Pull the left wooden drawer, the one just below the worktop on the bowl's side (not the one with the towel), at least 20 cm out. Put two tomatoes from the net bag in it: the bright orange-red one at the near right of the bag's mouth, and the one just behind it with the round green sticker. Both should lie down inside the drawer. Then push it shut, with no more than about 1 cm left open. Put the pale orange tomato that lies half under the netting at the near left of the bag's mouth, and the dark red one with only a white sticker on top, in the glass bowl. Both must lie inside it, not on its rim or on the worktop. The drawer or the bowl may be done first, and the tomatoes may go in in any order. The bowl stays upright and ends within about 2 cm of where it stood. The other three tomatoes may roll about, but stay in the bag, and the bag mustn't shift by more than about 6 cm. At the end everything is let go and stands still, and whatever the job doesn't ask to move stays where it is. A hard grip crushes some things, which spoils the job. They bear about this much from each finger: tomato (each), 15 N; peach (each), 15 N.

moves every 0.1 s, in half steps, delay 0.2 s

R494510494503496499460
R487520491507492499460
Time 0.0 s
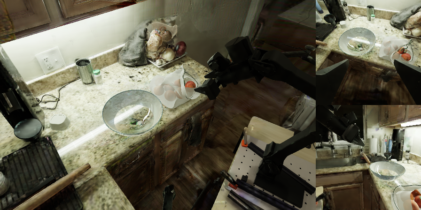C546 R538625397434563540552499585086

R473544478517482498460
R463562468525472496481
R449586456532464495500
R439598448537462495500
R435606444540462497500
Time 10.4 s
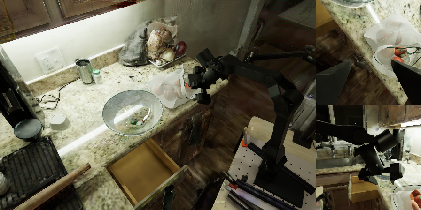C546 R543670439462588528498469595076

R548520625490516506500
R529532609494510503500
R513540592497506501500
R502534558
R499524536
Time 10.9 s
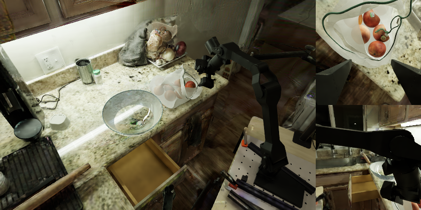C546 R552677467463589525510476597076

R498510515
R497504505
hold
hold
hold
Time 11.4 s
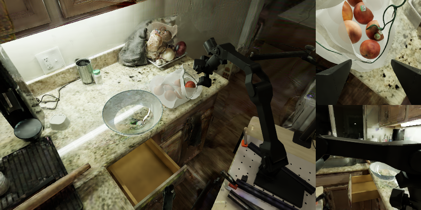C546 R552680472463589526510477597076

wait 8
R494510503
R492520507
R477544512
R470562518500502500500
R472560517
R481548514
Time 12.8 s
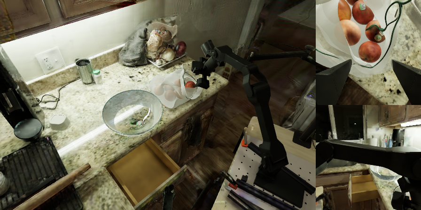C546 R548687474463589526510476597076

R484532512
R487530511
R489522508500500500494
R492520507500500500494
R495510504500500500489
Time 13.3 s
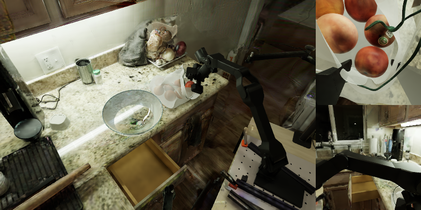C546 R544697476463589525510477597072

R496506503500500500492
R499502502500500500495
hold
hold
hold
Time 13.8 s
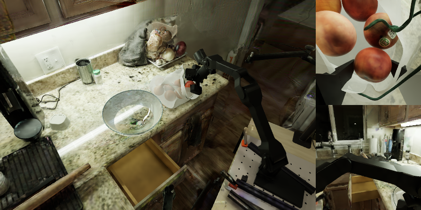C546 R544698477463589525510477597063

hold
R504490497
R507478495
R509458491499502502500
R512442491501506503500
R512436491500522509500
R511438492497540514500
R509448491494546515500
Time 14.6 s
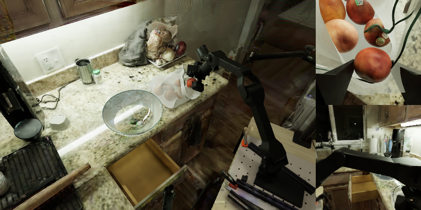C546 R546688475462589527516478596063

R503452490496544516500
R495454479494544519500
R490452472494546524500
R485454462494542524500
R478456458495536525500
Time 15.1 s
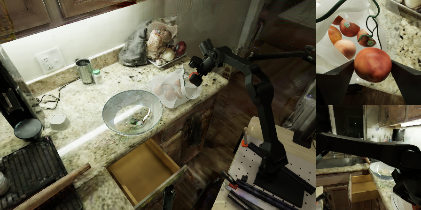C546 R546676471463585538556488582063

R478470465495524518500
R486482476498516512500
R494490490500508504500
R499498497
hold
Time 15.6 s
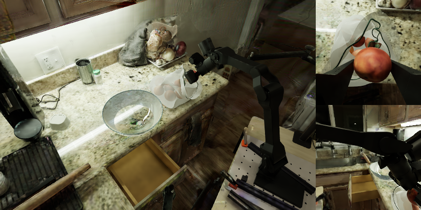C546 R542669464461581544573498568063

hold
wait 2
R494496485
R490494472497498501500
R480492441496496500500
R471488416494496499500
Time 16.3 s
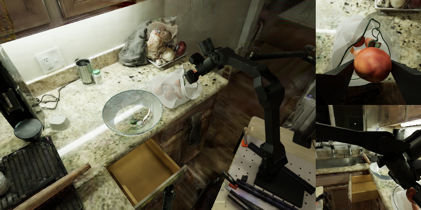C546 R541669462461581544572498569063

R460482386494494499500
R456480373494494499500
R453482366492490498500
R450484367492488498500
R446486370493486496500
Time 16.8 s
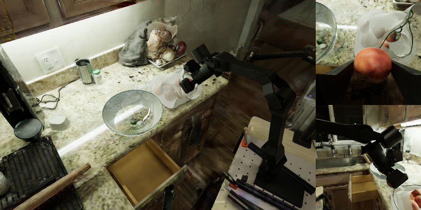C546 R531664435460584537569501573063

R441490371495486497500
R437492374495484497500
R434492375496484498500
R431494377497484496500
R428498378497484496500
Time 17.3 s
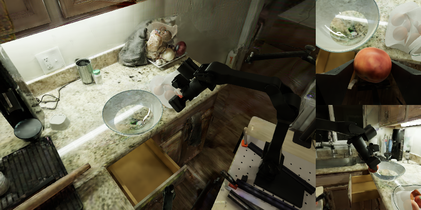C546 R516661402458586527558503582063

R424510381497486496500
R424520385497488496500
R424550398497496496500
R424572410
R434604441500508496500
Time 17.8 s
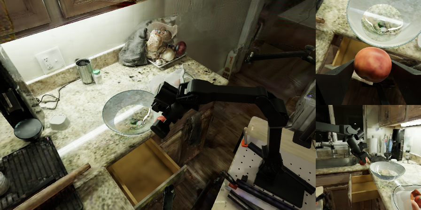C546 R498665372458588521548502588063

R443620459501512498500
R450632479501516498500
R455636482501516498500
R464626491501512498500
R472616501502508501500
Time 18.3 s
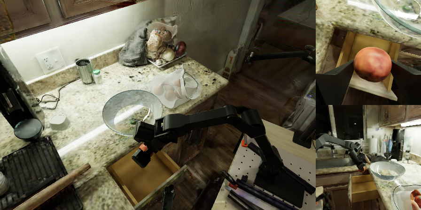C546 R484696362463589526557500582063

R481606505
R486602508
R493598505
R495594502
R496570500
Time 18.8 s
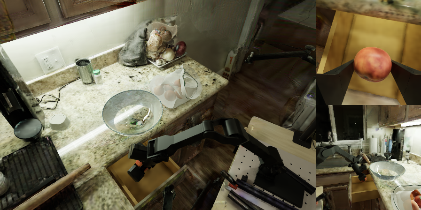C546 R479723363463589528560500580063

R497552501
R497536501
R497530501
R498516499
R500506500
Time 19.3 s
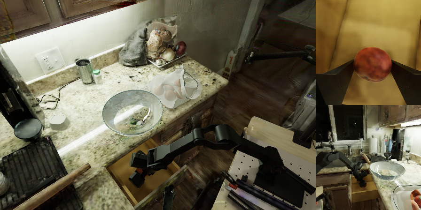C546 R479737363463589528560500580063

hold
hold
R500500500500500500516
R499500502500500500516
R502488501500500500508
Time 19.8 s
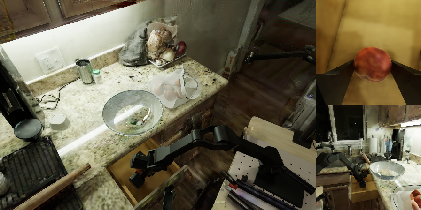C546 R479737363463589528560500580070

R501474498
R505438498
R507412499
R522384494500488496500
R535370487499478493500
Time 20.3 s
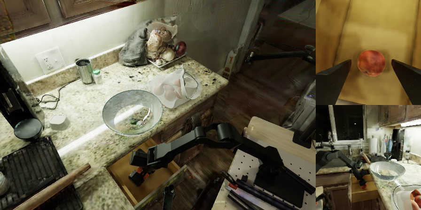C546 R479726363463589528560500580078

R545366484498470492500
R547368480498470492500
R552370488498468492500
R556372494498468492500
R570384518497474494500
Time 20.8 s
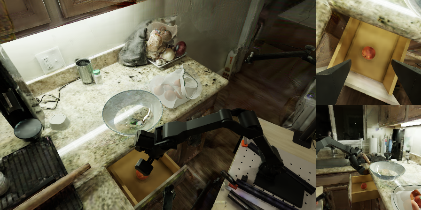C546 R489693359463591518540498592078

R582394538498478495500
R590422568497486496500
R595444584497494496500
R595466596496502498500
R595476601496506498500
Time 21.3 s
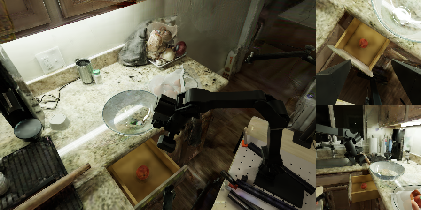C546 R509668371464593509525500597078

R591482608497510501500
R589482608497514501500
R580488615499516502500
R572492618498514504500
R556502627500510504500
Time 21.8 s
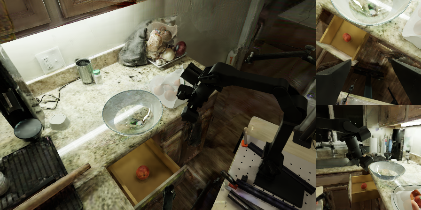C546 R531663398464593510535503594078

R543508633502508505500
R523520636502502505500
R510526638502498505500
R502534638503494506500
R500538637503492506500
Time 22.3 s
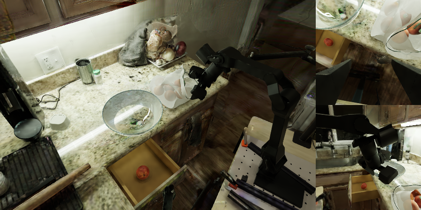C546 R540666432460591512539505592078

R495546616502494505500
R492548596
R492538564
R497526539
R498512517
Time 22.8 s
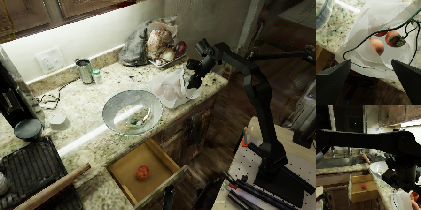C546 R539677459456589512536505593078

R500506504
hold
hold
hold
hold
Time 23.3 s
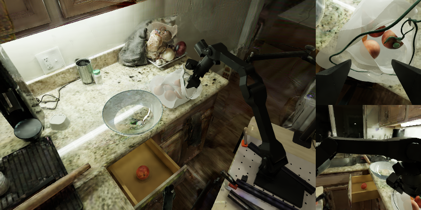C546 R539678461456589512536505593078

R495512502
R486524501
R474548506
R467566507
R468564508
R474554506
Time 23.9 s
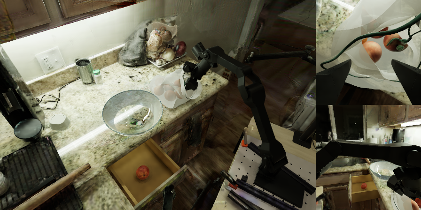C546 R535686461456589512535505594078

R482540508
R485534506
R491526504500500500495
R489520503500500500495
R493514501500500500488
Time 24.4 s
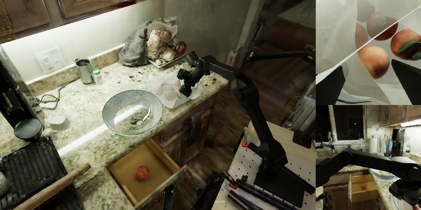C546 R530696463456589512535505594075

R496508500500500500493
hold
hold
hold
hold
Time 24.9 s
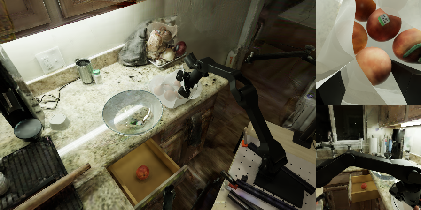C546 R529698463456589512535505594065

R504488500
R508474498
R516448495500504500500
R519428495503508499500
R512412491508518502500
R507410488511526506500
R471424466511522509500
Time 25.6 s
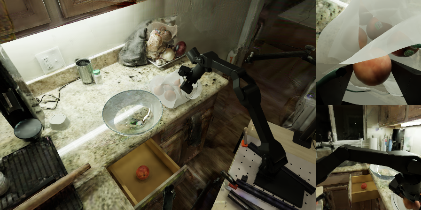C546 R532685462458589516541503591065

R437434445513514509500
R418454434512510511500
R417466436511508513500
R442480456506506510500
R463486473503502506500
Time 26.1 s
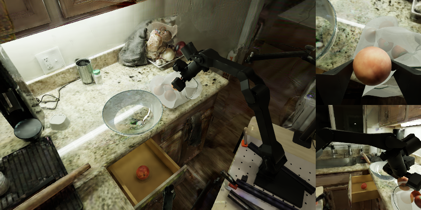C546 R518671449454583531552498585065

R487490491
R496496495
hold
hold
R500496500
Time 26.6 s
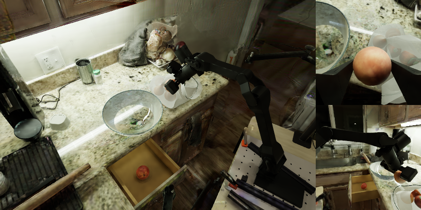C546 R513669446452581533553498585065

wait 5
R488496493501498503500
R478498486
R450492463503492504500
R428492449504488505500
R402490430504484505500
R388484422503484506500
R382486419504484509500
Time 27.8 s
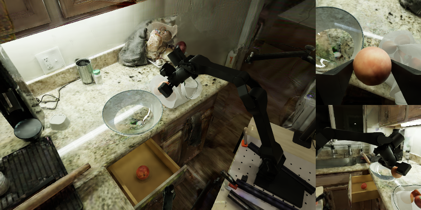C546 R499668436447579531547497588065

R384492420505484512500
R393512429507488513500
R401532439506492515500
R429562463501498507500
R452580480
